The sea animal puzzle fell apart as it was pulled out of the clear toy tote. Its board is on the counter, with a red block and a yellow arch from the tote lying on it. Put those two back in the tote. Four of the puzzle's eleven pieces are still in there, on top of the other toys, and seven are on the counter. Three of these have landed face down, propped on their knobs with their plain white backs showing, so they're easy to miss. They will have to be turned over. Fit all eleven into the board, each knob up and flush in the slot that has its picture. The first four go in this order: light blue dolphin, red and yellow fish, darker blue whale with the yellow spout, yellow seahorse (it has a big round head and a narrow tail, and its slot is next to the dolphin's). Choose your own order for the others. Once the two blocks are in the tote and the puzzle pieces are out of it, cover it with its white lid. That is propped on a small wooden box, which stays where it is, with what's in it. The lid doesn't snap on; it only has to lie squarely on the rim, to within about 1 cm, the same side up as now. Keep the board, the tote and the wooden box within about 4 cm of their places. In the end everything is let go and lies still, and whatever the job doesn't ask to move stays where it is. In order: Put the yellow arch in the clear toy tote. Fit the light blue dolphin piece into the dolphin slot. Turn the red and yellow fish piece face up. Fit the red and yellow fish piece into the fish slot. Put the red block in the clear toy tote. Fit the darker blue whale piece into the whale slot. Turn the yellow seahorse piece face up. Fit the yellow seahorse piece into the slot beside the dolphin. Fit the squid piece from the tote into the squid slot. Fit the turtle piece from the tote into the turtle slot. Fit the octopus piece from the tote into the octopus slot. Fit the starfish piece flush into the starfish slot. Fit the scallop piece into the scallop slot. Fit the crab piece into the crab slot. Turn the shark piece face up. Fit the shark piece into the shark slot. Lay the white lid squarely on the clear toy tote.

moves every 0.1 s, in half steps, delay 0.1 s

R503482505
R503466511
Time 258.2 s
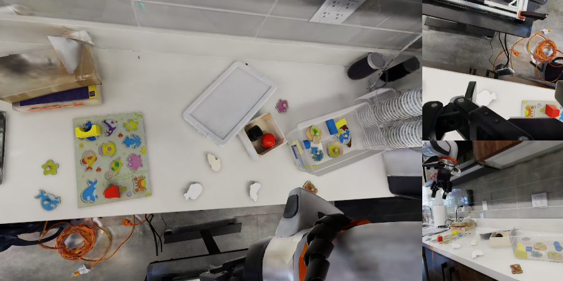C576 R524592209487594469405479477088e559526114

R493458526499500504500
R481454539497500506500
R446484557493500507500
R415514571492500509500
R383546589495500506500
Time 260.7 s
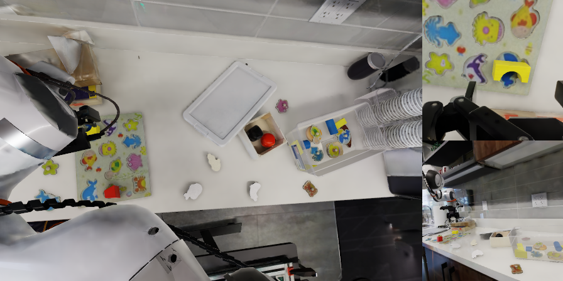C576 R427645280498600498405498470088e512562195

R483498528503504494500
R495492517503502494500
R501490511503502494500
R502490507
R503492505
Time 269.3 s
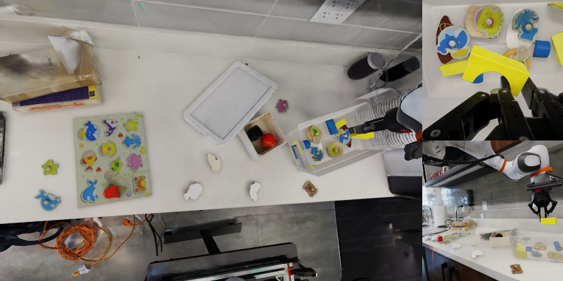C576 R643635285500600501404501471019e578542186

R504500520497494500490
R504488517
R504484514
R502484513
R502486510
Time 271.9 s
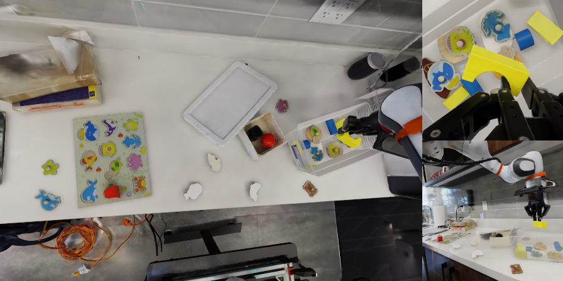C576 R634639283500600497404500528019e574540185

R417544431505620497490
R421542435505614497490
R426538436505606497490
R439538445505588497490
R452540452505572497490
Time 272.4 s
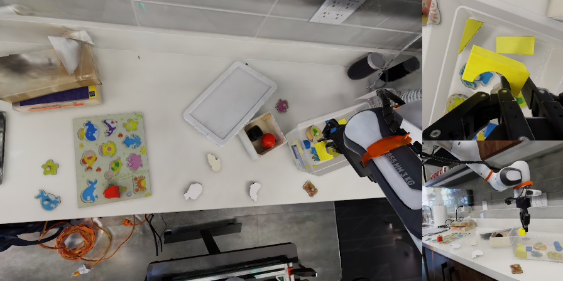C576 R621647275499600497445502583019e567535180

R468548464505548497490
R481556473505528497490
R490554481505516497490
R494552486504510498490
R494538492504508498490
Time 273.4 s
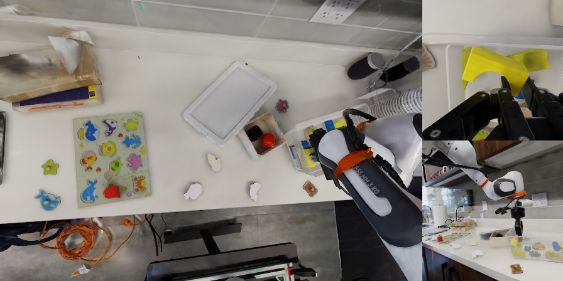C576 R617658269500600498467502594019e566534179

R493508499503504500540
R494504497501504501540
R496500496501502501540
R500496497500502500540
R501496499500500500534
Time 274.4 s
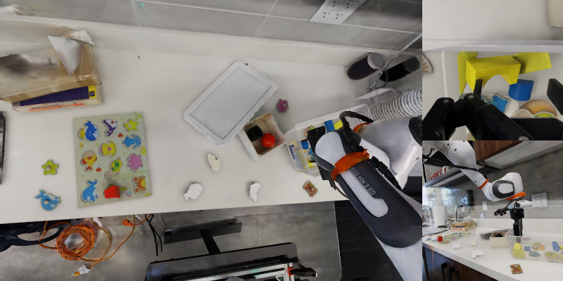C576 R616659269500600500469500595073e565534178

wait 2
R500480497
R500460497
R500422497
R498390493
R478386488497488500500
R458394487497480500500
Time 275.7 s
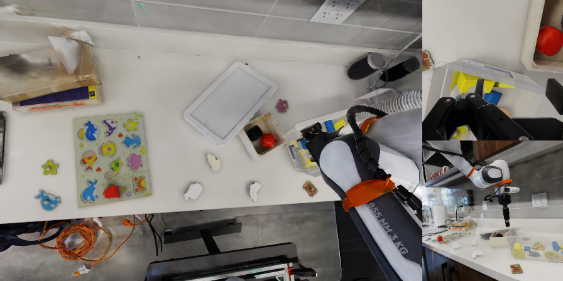C576 R596640267500600501439499580069e561526162

R323514455505402497500
R328512456507400498500
R329512460510400498500
R331512461508402500495
R329512463508402500495
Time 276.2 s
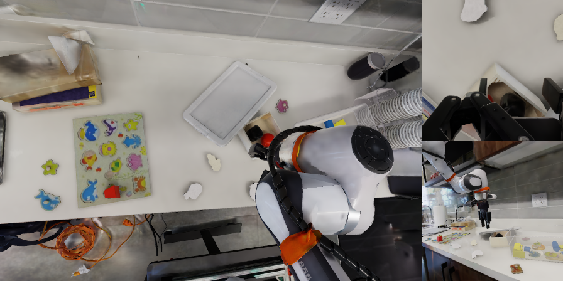C576 R560643259498600502404498529064e557523152

R328512467507402501494
R326512470509402502500
R324512471507402504495
R324512471506404505500
R323514473504404504495
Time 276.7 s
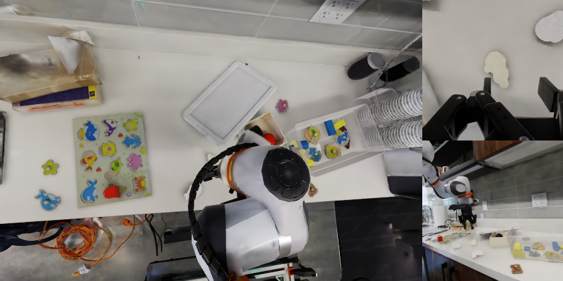C576 R526646252496600503406497466055e554523149

R322516477503404505500
R318522482503402505500
R314522489502402504500
R311524495500402506495
R307524497500404506495
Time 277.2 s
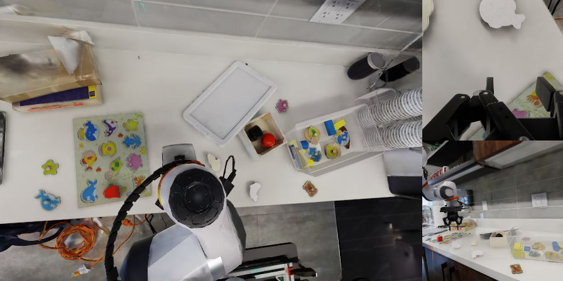C576 R493648242492600501444496417050e548523151

R304526497497404506494
R303528495496404504500
R301528491495402503500
R301528488492402503500
R300528490492402500494
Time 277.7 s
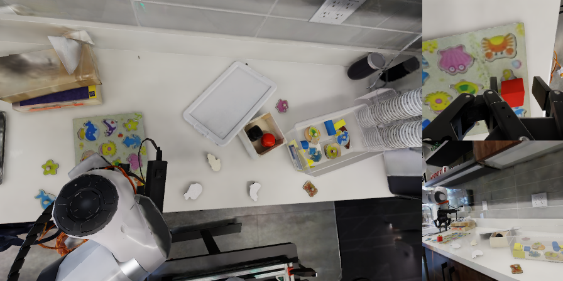C576 R459651236490599497503497400044e535528162

R303528493492402500495
R303528495493402499494
R304530497493404499500
R320530500493412499500
R333530504493420499500
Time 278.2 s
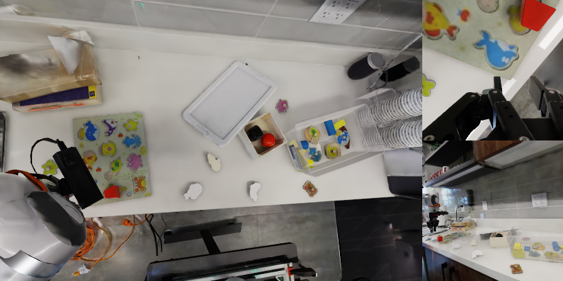C576 R425653229494599489561495421035e519539174

R363528509493436499500
R386524513494448497500
R410520516494462497500
R426516520496470499500
R449512521496480499500
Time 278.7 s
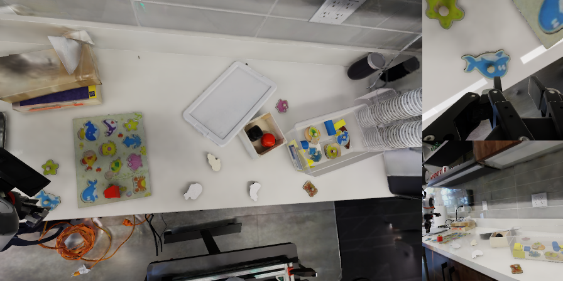C576 R404656226500599486586493450035e505554181

R467510522497488500500
R481508521
R490506518
R494506516
R495506514
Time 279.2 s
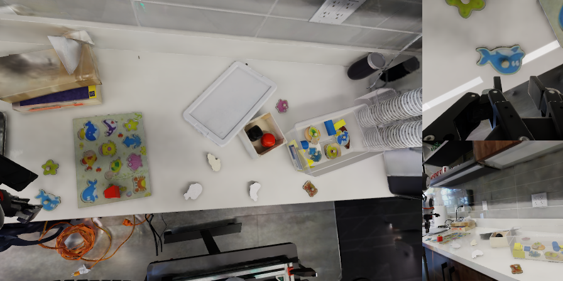C576 R399657227500599485589493455035e501560183

R492504515
R492502512
R493498510
R497496506
R499496501
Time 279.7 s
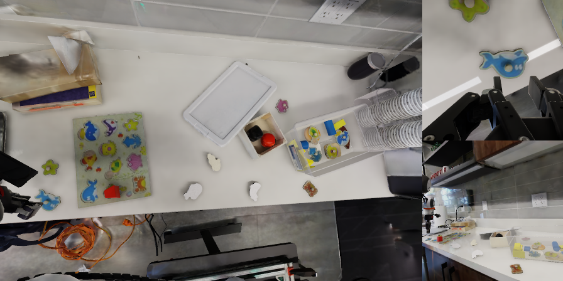C576 R398658229501599484589492456035e500562184

R501496499
R501498496
R503500497
R504500498
R504500498
R504500498
R504500498
R504500498
R504500498
R505514497
R505528497
R505552494
R503570494
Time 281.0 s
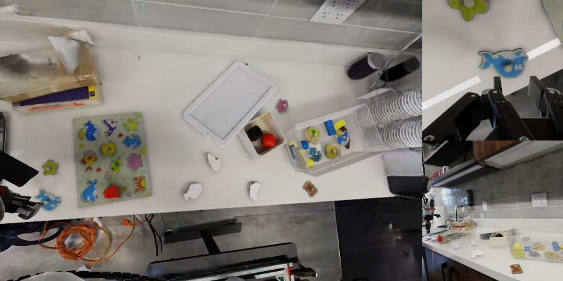C576 R399659228502599484590491456035e500563185

R497572497
R494566500
R493550505
R492536506504504504500
R491522508504504504500
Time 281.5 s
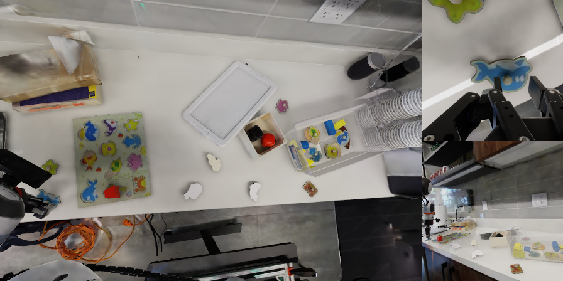C576 R400670226503598483590490457035e499565186

R489512509504504504500
R489508509504504504500
R489508509504504504500
R489508509504504504500
R489508509504504504500
R492508506
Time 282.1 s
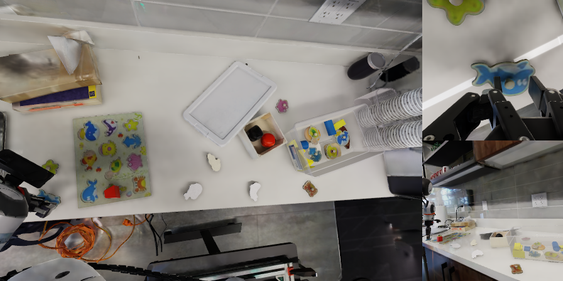C576 R400671226502599483590491457035e499566186

R495506503
R496504499501502501464
R497502497500500500464
R499500499500500500468
R501500499500500500479
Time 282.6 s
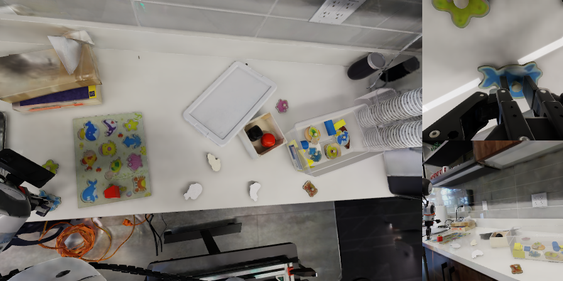C576 R399672227501599485589492455017e499566186

R500500500500500500489
R500500500500500500490
R500500500500500500490
hold
R500482503497500500490
R500466506
R512440511496512499490
R525416514496522499490
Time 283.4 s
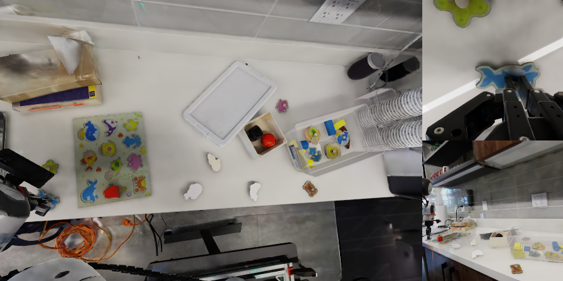C576 R399671228500599485589493455011e499565186

R555418514496548496490
R583430510494568495490
R609458501497586492490
R620482498501596490490
R620496492505594488490
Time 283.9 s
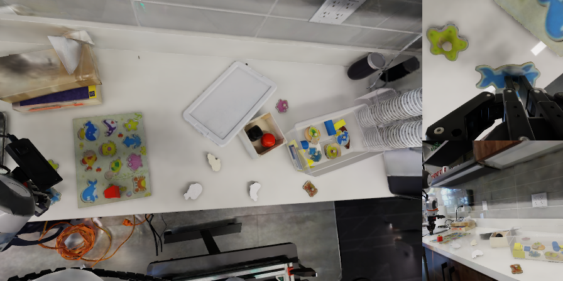C576 R409662234497599487562491422011e506555183

R615502485509590487490
R597500482512578489490
R582498480515568492490
R563498481515550495490
R550500483517536496490
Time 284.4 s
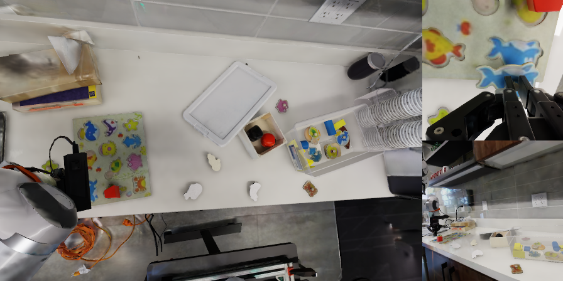C576 R423664235499600494520495402011e512545178

R535508485513520498490
R522514487507510498490
R515510489
R509504492
R507498495
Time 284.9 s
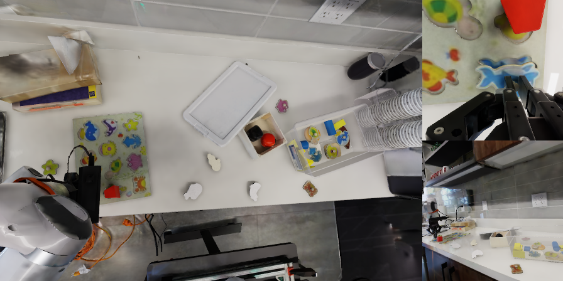C576 R428667233500600500508500400011e514542174

R504494496
R503494494
R503494494
R503494494
R501496496
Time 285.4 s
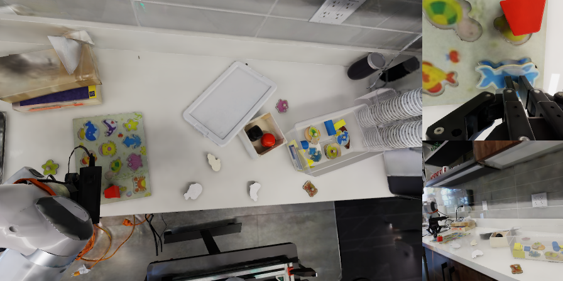C576 R428667233500600501508501400011e514542174

hold
hold
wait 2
R501508501500498500490
R502516504501496499490
R502522504
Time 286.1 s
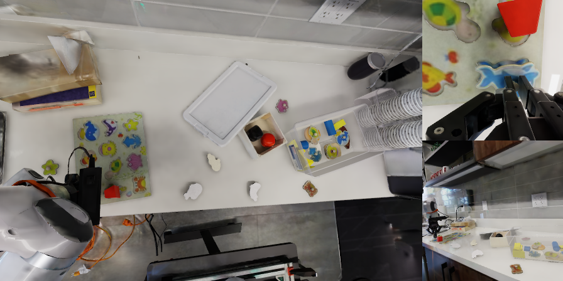C576 R429666233500600501508501400011e514542174

R499526504
R496524504
R495520506
R495516506
R493512507
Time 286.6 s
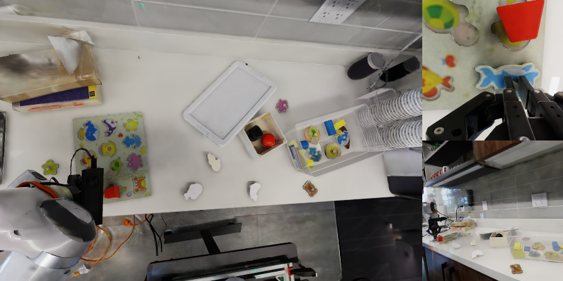C576 R430668232501600501509501400011e514542174

R493510507
R495506506
R495504506
R495504506
R495504503
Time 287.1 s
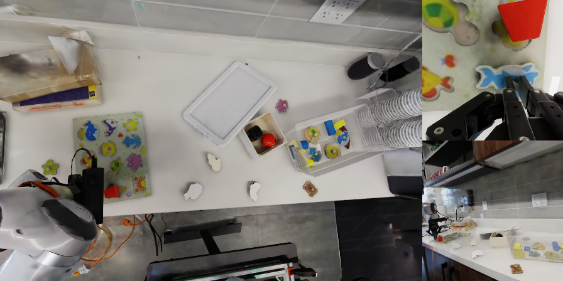C576 R429670233501600502509502400011e513543174

R494502500
R493500499
R494498495
R495498493
R495498493
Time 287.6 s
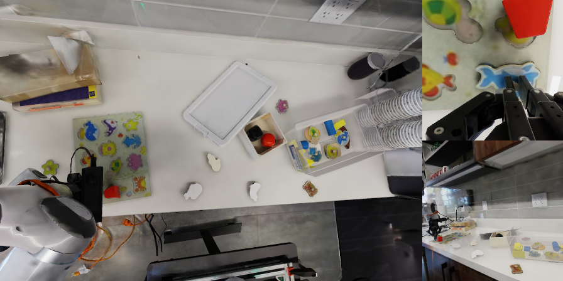C576 R428670233500600502509502400011e513543175

R495498493
R497498495
R498498493
R498498493
R498498493
R500498494
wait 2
R501498499499500499516
R501498499499500499516
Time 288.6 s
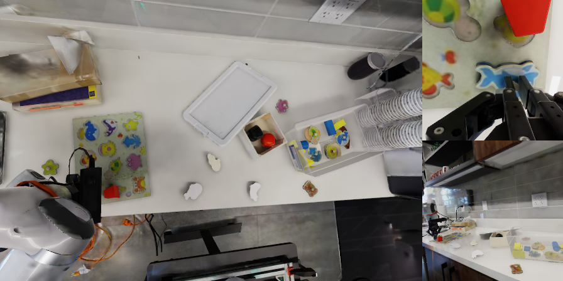C576 R428670233500600502510502401011e513543175

R501498499499500499516
R501498499499500499506
hold
hold
hold
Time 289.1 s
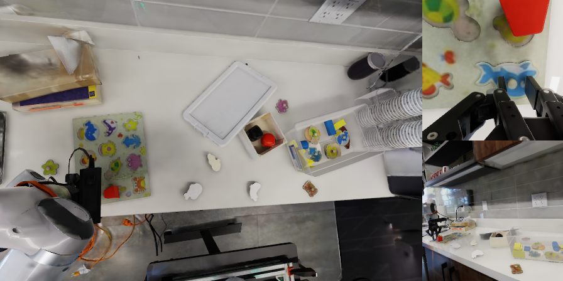C576 R428670232501600501510501401027e513543175

hold
hold
hold
R501480499496500502500
R501460499490500502500
R513422498487502496500
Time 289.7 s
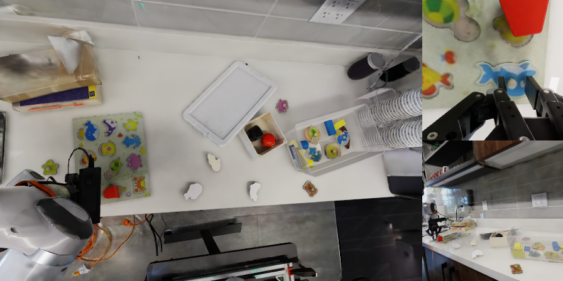C576 R428669232501600501510500400027e513543175

R527386497485500492500
R568388496487500478509
R603402493490500467509
R644448492497500452516
R673486499502500440509
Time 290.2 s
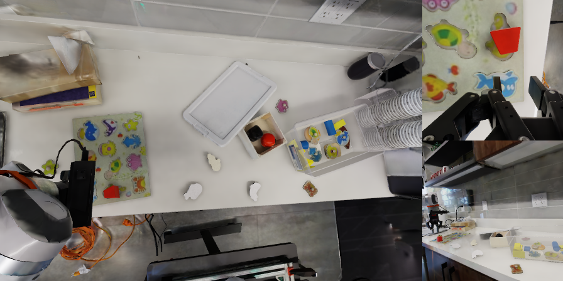C576 R437653232515599493508491401037e517540173

R687514501508500432516
R693528498509502430509
R691532494513500428516
R688534494515498430509
R672530493518498435514
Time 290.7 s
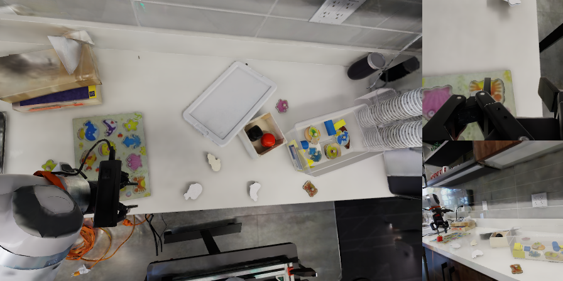C576 R472655233556583495505491401060e517539172

R658526494519496442507
R631520494516496452510
R611516492512496460500
R582510493510498471506
R560508492506498478500
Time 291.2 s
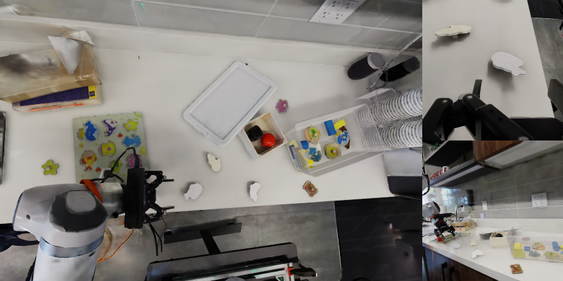C576 R498659233581559502504498400076e514542174

R536504492505498488500
R521500492504498493500
R512500492
R509500492
R509500492
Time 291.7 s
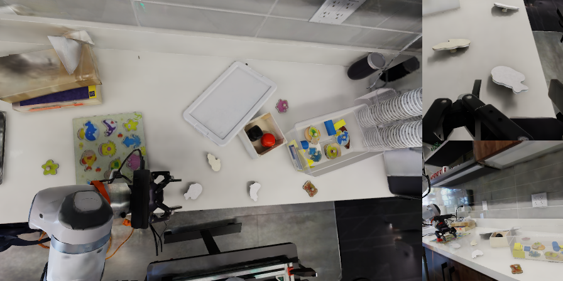C576 R502660233585553503504499400076e513543174

R511500494
R510500495
R507500495
R503500497
hold
